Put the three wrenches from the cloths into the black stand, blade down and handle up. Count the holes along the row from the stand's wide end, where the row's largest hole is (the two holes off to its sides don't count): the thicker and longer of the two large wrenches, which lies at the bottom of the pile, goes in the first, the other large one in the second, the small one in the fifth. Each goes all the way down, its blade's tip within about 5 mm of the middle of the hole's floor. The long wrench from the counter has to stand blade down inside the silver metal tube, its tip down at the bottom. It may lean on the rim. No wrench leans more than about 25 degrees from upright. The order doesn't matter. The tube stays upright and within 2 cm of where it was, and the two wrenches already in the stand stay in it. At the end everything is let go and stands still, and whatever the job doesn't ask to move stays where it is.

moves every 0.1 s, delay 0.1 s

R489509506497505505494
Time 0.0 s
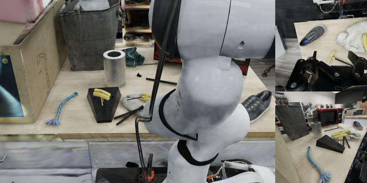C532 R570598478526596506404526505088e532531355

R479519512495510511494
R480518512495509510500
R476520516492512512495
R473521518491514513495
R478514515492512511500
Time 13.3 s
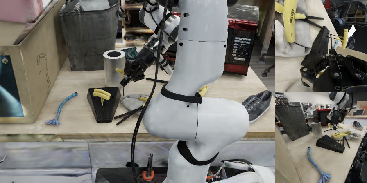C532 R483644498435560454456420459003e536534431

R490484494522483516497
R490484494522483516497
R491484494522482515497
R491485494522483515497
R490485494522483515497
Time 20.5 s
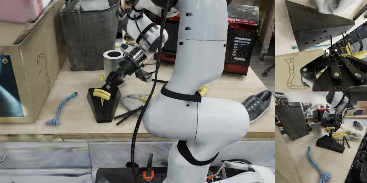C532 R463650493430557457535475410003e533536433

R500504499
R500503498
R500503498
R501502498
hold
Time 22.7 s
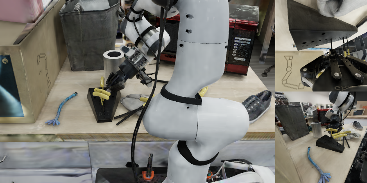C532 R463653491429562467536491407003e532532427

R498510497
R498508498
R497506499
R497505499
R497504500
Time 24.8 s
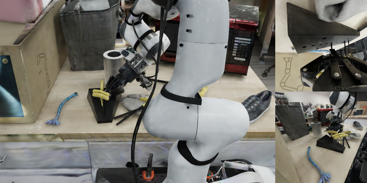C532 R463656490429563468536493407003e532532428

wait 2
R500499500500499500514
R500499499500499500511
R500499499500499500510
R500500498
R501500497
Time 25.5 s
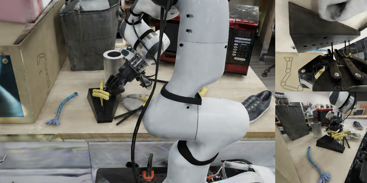C532 R463656491429563468536494407015e532532428

R501500497
R501500497
R501500497
R501500498
R501500498
R501500498
R512491504
R523481509
R530475513498502498500
R533471514497505497500
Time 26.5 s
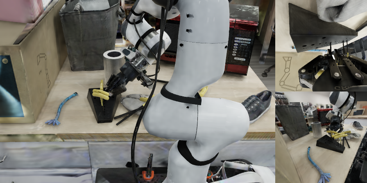C532 R466654491429562466538493408014e533532428

R528476510492509493500
R521482505487512491500
R515489501484514488500
R512493499482516487500
R512495499481517486500
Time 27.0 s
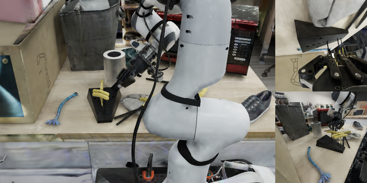C532 R475649494431564467527480406014e535531425

R512495499481518486500
R513495499481518486500
R512495499482519485500
R512494499482519485500
R511494499482519485500
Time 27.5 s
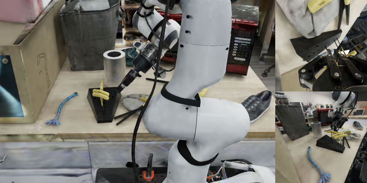C532 R479650494434567465506459409014e535531424

R511494499482519485500
R511495499482519485500
R511495499483519485505
R511495499483520485505
R511495499483520485500
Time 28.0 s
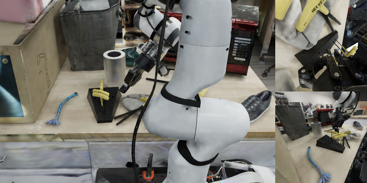C532 R483650494438570464479441422015e535530423

R511495499483520484500
R511495498484520484500
R510494499484520484500
R510494499484521484500
R510494499485521484500
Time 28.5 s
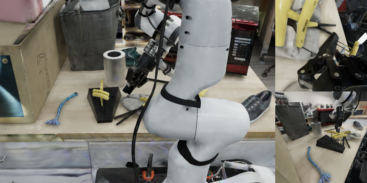C532 R488651493443573463453433442019e535530422

R511494499485521485500
R511495499485521485500
R511495498485521484500
R511495498485522484500
R510495498486522484500
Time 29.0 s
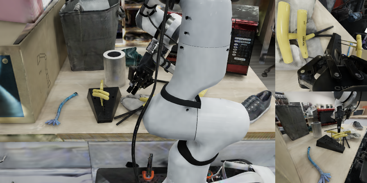C532 R493651493447576462429436471019e535529421

R510494498486522484500
R510495498486522484505
R510495498487522484505
R510495498487522484500
R510495498487522484500
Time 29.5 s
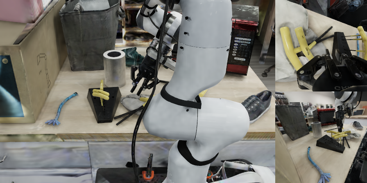C532 R497651493452578461415448501024e535529421

R510495497487523483500
R510495497488523483500
R510495497488523483500
R510495498488523484500
R510495497489523484500
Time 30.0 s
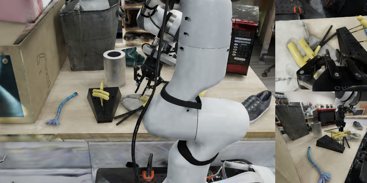C532 R501652492457581460410467530024e535529420

R510495497489524484500
R510495497489524483500
R510495497489524483500
R510495497490523484500
R509495497491522485500
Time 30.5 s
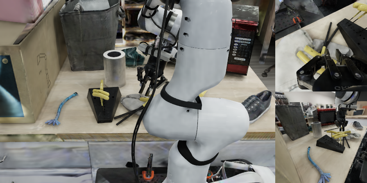C532 R506652492462583460418489556024e536529419

R506495497493518488500
R506495496493518488500
R507495496493519487500
R505495496495515489500
R503495496496512491505
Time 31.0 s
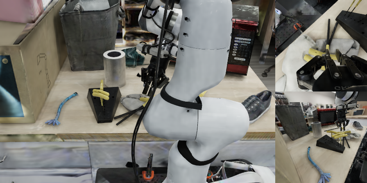C532 R509652492465585460431506572024e536528419

R502495496497511492505
R501495496497508494500
R500495497498506496500
R499495497499505497500
R499495497500504497500
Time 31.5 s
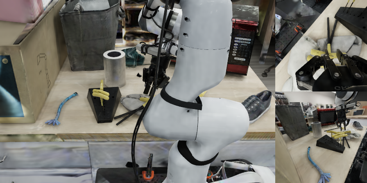C532 R510652492467585459437512577029e536528419

R498495497500503497500
R498495497500503498500
R498495497500503498500
R499496498
R500498498
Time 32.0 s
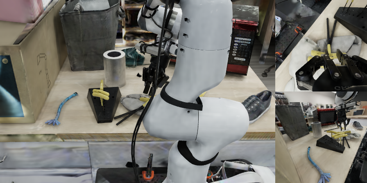C532 R510651491467586460439514578029e535528418

hold
hold
hold
R500502502
R500501502
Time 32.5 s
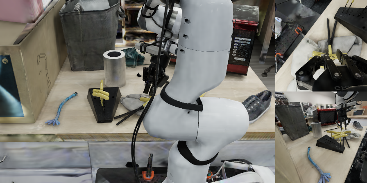C532 R510651490468586460440514579029e535527416

R500501502
R500501502
R500501502
R500501502
R496510498
R494518495
R492523493501499500500
R491525493
R490522494
R491518496
R491515497
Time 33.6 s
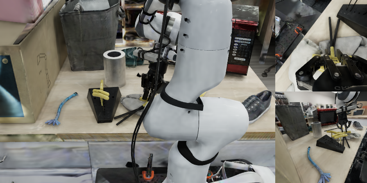C532 R509657487469586459440516578029e535528418

R492513498
R492512499502500502500
R492511499502500502500
R492511499502500502500
R492509500502500502495
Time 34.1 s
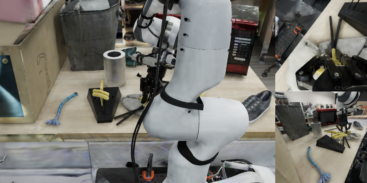C532 R507661486470586459440516578029e534528418

R493507501502500503495
R494505502502500503500
R495504502502500503500
R495504502502500502500
R495504502502500502500
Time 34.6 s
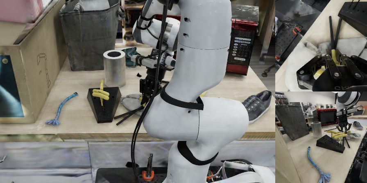C532 R507662485469586460440515579024e534528419

R496504501
R497503501
hold
hold
hold
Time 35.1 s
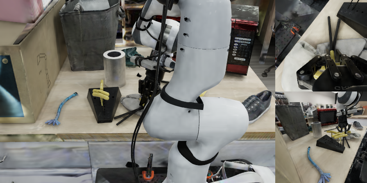C532 R505663486468586461440513579024e534528419

hold
hold
hold
hold
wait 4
R500499500500499500476
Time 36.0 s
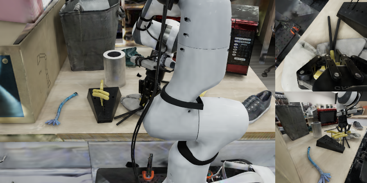C532 R506663486468586461440513579024e534528419

R500499500500499500476
R501499500500500500478
R501499500500500500487
R501499500500500500488
R501499500500500500488
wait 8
R500487500
R500475500
R498466500504497499490
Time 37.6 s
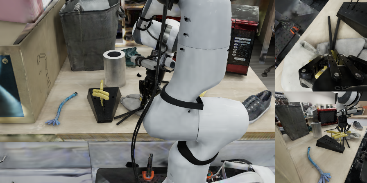C532 R506662486468586462440512579012e534528418

R497461498507496497490
R496463496513492494490
R494467493517490492490
R493472491520488490490
R493476492522488489490
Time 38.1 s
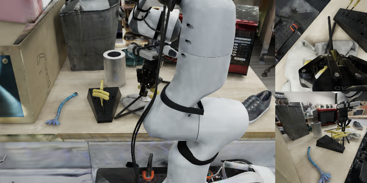C532 R504650489473592471434504575012e533525407

R494478493523487488490
R495479494523487488490
R495478496523488487490
R495478496522488487490
R494478497522488486490
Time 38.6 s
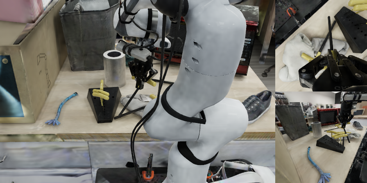C532 R501642489488599493422495562012e531523389

R493478498522489486490
R492478499522489485490
R491477499521489485490
R491477500521489484490
R490477500521489484490
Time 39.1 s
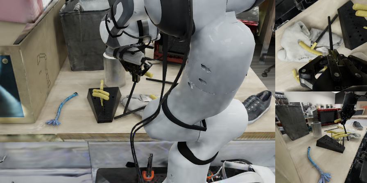C532 R498634490505598517412496547012e529525373

R490478501520490484490
R490479502520490483490
R490479504520490482490
R488480506519490482490
R486482506518490482490
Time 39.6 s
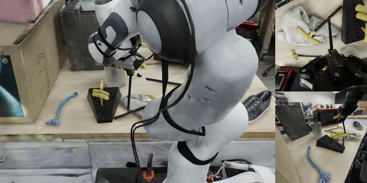C532 R493627490520589540406507532012e526529362

R486485507517491483490
R488488506514493487490
R489491506512495489490
R490492506511496491490
R489492507510496492490
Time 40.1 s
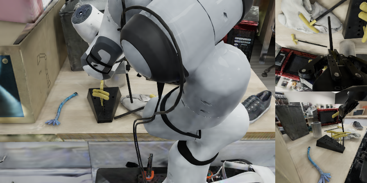C532 R489623491531577555405521525012e519532356

R488492507510495492490
R489492507508496495490
R488492507507497495490
R488492507507497495490
R489493506506497497490
